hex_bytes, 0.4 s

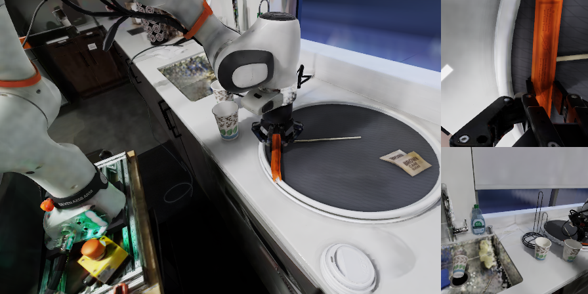R 90 453 459, 0 100 0, 98 0 -21, 22. Camera 676, -11 67 73, 99 16 0

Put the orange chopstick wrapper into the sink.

84F7A2587800800800FFF
